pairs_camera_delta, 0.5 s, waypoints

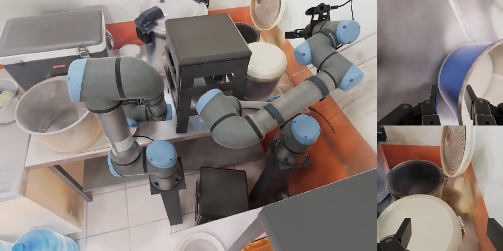R 469 -410 1061, -15 -36 92, 98 -19 8, 87. L -234 -104 1322, 10 15 98, 17 -98 13, 34. Camera 1067, -1 -57 -82

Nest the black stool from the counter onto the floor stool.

R: position x=-45 y=-36 z=-33 rotation rx=-2.3 ry=+7.6 rz=-28.2 | L: position x=-14 y=-73 z=-82 rotation rx=-2.3 ry=-1.0 rz=-7.5 grip=-1
